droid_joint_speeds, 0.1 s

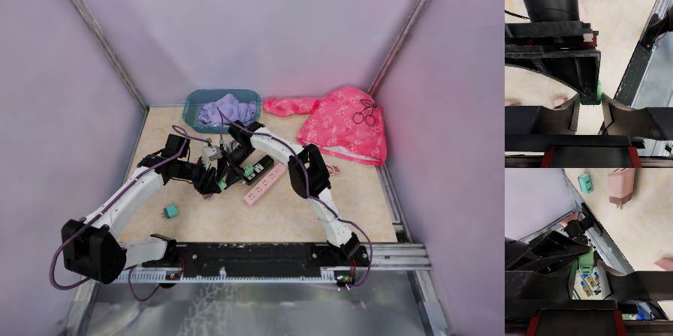R joints 42 137 119 -64 -63 30, 235 115 143, -55 72 -43, -5 -54 -84, 44. L joints -17 72 54 -44 42 26, 223 130 146, 13 -74 -66, -83 -44 33, 41. Camera -107 -21 856, 49 3 -87, 0 -100 -3

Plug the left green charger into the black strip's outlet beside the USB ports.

[0.01, -0.01, -0.02, 0.02, 0.00, 0.02, 0.54, 0.00, 0.00, 0.00, 0.00, 0.00, 0.00, 0.70]
